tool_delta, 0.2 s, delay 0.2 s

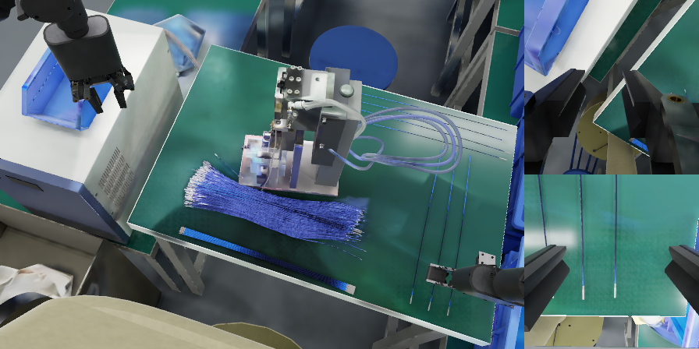R 372 900 185, 7 98 20, 95 -1 -32, 76. L -290 760 504, -4 100 0, 96 4 28, 32. Camera 938, 0 91 42, 100 0 0

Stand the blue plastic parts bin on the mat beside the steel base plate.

R498496501500500500502 L521476481497501504501
